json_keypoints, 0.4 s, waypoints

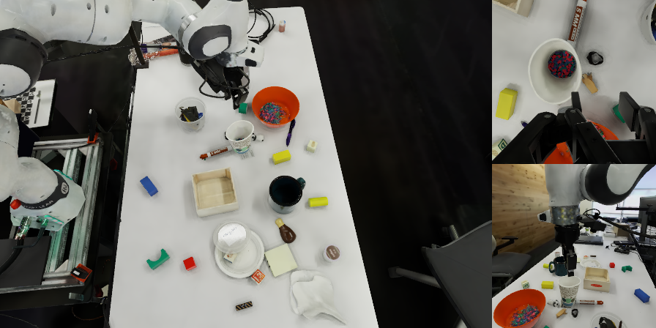R 567 232 202, -4 -10 -99, -51 86 -6, 44. Camera 565 -399 999, 3 45 -89, 100 -8 -1
{"arm": {"points": [571.4, 243.6, 321.8, 583.2, 204.7, 204.5, 550.5, 259.1, 200.4]}}

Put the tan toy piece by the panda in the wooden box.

{"arm": {"points": [614.3, 287.6, 228.0, 627.4, 246.9, 111.5, 584.1, 293.3, 107.7]}}
